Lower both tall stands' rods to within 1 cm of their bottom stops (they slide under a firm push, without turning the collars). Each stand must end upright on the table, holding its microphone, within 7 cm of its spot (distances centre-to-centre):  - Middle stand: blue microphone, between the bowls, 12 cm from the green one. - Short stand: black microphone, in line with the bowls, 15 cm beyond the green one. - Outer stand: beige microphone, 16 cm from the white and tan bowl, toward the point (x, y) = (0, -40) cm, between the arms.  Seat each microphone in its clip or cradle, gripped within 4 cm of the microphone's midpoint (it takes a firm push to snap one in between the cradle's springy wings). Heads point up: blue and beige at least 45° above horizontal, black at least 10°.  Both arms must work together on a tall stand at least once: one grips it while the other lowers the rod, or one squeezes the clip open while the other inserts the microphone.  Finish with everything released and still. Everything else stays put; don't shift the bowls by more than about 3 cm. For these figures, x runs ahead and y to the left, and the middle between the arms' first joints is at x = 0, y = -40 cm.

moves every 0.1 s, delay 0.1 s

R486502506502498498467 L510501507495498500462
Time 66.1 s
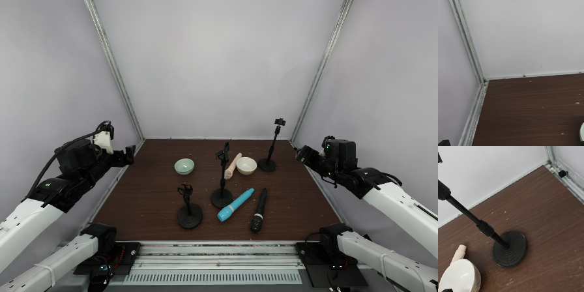C538 R596606369506545589587542473093 L405591367496520598599511502093

R473503513503497496467 L520502514490496500462
R475503513503497496478 L519500513491496500475
R473500517506499495500 L520497511491491500500
R475496518509502495500 L519496506493487501500
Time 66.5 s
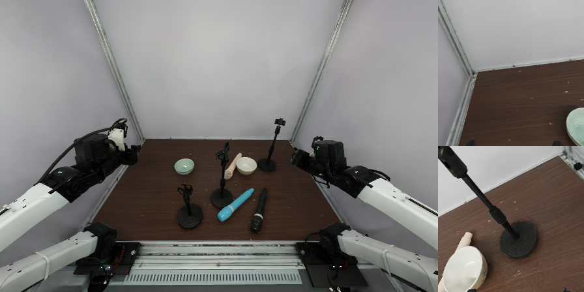C538 R588610371501547588590538479060 L413595371498531595599513497055

R466493519512501494500 L527492505492486501500
R472491517510502496500 L519489504495487500500
R474492514511503497500 L513499496495485501500
R473489509513503497500 L513504485496486501500
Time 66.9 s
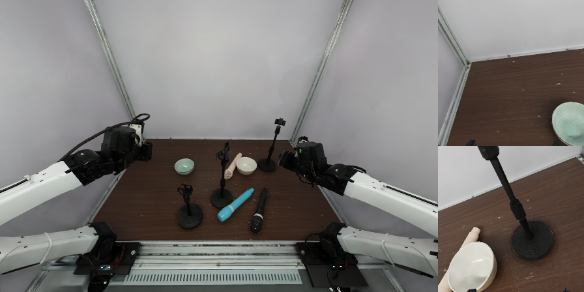C538 R577613375499545589594531485060 L425595374493540591599516501055

R464487507515502497500 L520499476498487501500
R471489505512502498500 L515496482500489501500
R474490500512503497500 L505501480501488502500
R475489494513503497500 L499503475502489502500
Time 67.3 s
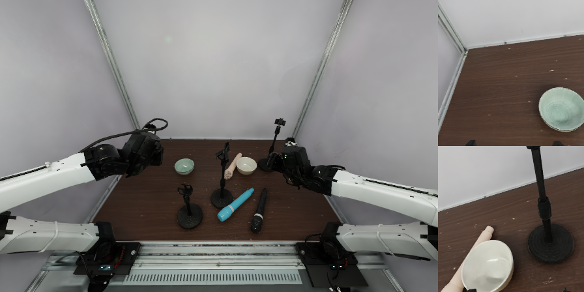C538 R565614375498539592596527491060 L435599368488545588598518504055

R467487487515501496500 L502501470504491502500
R474491490512501497500 L503498476504493501500
R479491487512502496500 L497499477505494501500
R481488483512501496500 L492499475506495501500
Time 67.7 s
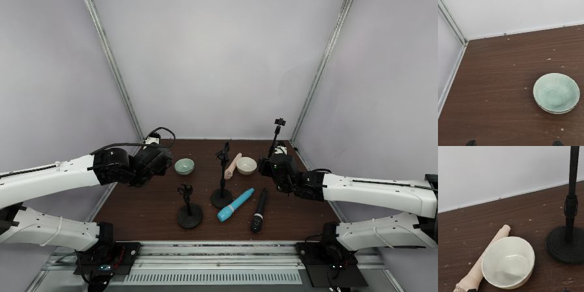C538 R554613371494531595597524498060 L439602360486546588598520505055

R476488476513500495500 L493500470507497501500
R480490480511500496500 L493500476506497502500
R483491479511501496500 L489505477506498503500
R484490477511501496500 L487510477507499503500
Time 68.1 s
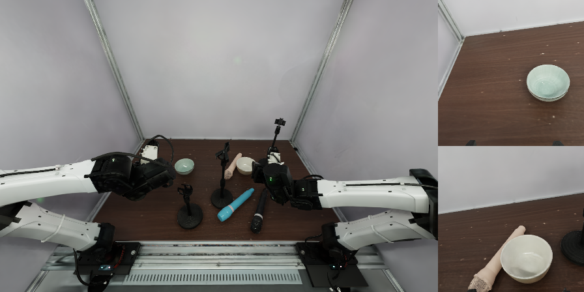C538 R545612364489523597598519506060 L441604352488545589598517504055

R479490470512499495500 L489513472508502503500
R483491476510499496500 L489509478507502503500
R485492477509501496500 L490511481509502501500
R485490476509501496500 L491516481510504500500
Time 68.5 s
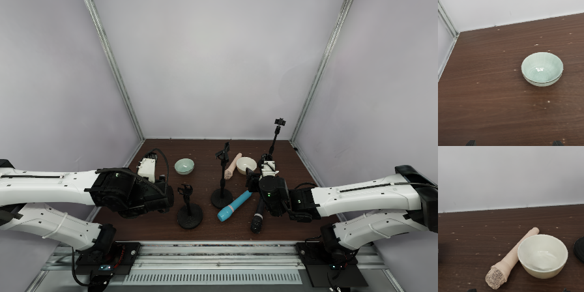C538 R537611355484515597598514514060 L441610344493544590599516500055

R479490469510500495500 L495523476510508500500
R482490474508499496500 L496515481509507500500
R481486479508501497500 L500513484510507497500
R478482481507501498500 L503514485511509495500
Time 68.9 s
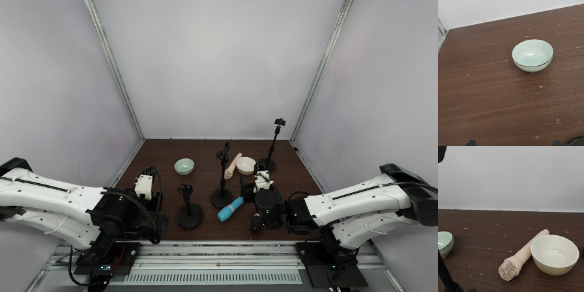C538 R530612346479510597598506521060 L441618336501541591599514492055

R469480477508500498500 L507520481511512495500
R473479480506500500500 L507513485510510496500
R472475486506501501500 L517508486510510492500
R470471492505501501500 L525506486511510490500
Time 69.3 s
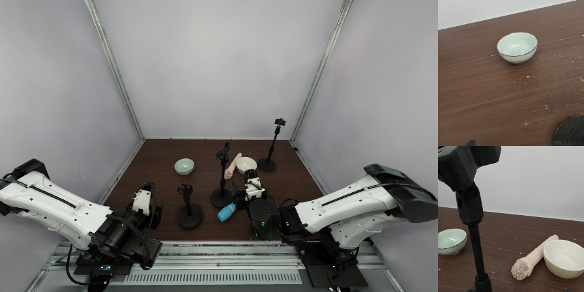C538 R521611340476505597597500525060 L443626329512537592598513483055

R461468491506500500500 L533509481512513490500
R468474492504500500500 L527505486510510492500
R482481494503501500500 L530499489510508491500
R494486497 L530493493510506490500
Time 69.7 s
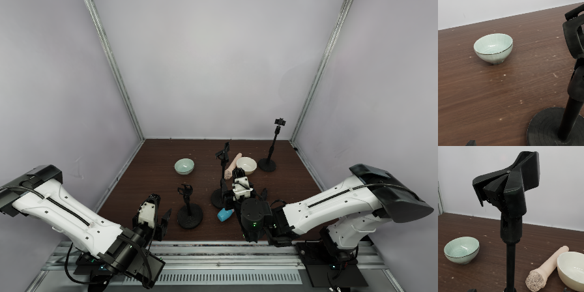C538 R511605338474501597597497526060 L451631324522532592596508474055

R499488499501502502500 L532492493511506492500
R498489498501502503500 L532489492511507492500
R498490498501501503500 L530486492510506493500
R498490498500501503500 L525485493509506494500
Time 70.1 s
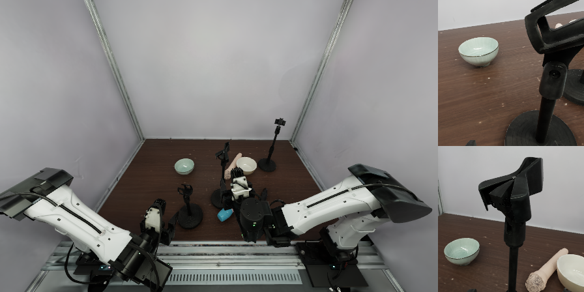C538 R511604338474501597597496526060 L458633322527526593596503471055

R498493498 L521486496509505496500
R498495499 L517487499509504497500
L515487502509503498500
R500502500 L513488504509502499500
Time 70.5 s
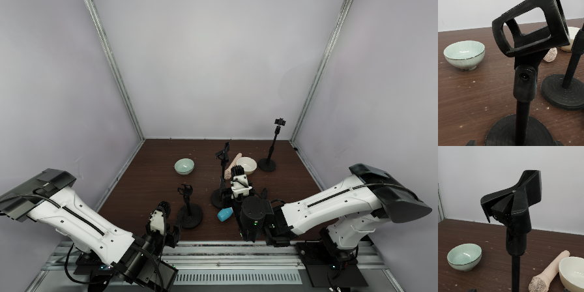C538 R510601337475500597597499525060 L464633320532523592595498468055

R500503500 L511489506509502500500
R500502500 L508489507509501500500
L505487506508500499500
L503486504507499499500
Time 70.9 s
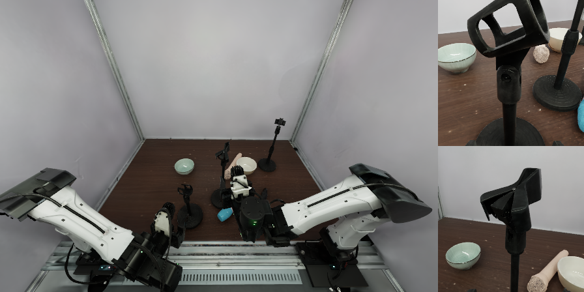C538 R510602338475500597597498525060 L467634321534521591594499465055

L500486504507499500500
L498487505507499500500
L498487505507499500500
L497487505507498500500
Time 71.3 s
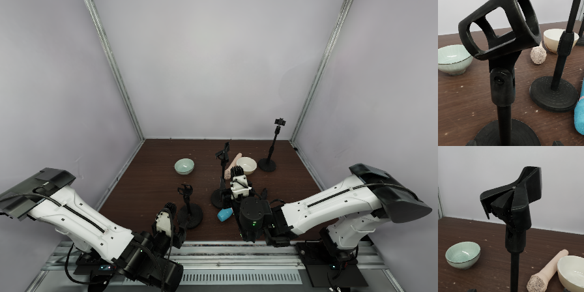C538 R510602338475500597597498525060 L468633321535521591593499464055

L496489505506498500500
L497492503505499500500
L499495502
L499497501
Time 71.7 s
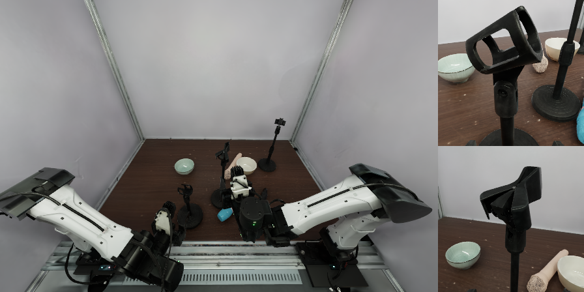C538 R510602338475500597597498525060 L468630322534515593594500465055

hold
L499502500
L500503499
L500503499
